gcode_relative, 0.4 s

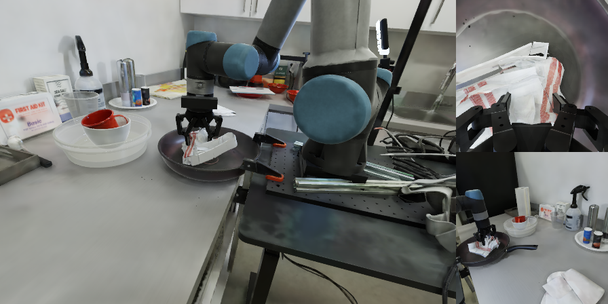R 375 -29 56, -1 1 -100, 94 33 0, 50. Camera 164 557 351, 17 -87 -46, -97 -24 9

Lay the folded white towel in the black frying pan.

G91 G1 X1.0 Y-4.5 Z58.4 A0.0 B0.0 C0.0 S75.4
